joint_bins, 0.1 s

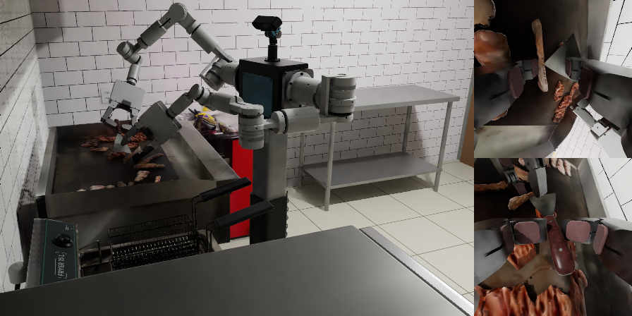R joints 50 65 65 83 -122 -59 29, 589 -422 455, 52 54 -66, 85 -33 41, 0. L joints 1 108 2 -73 -55 50 -140, 578 -298 409, 43 -62 -66, 38 -54 75, 71. Torso joints 338. Base. Camera 1293 1547 1069, -54 -77 -34, -82 58 0

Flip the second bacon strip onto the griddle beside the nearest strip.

126 126 129 125 128 125 129 0 128 127 128 126 128 128 127 177 128 128 128 128
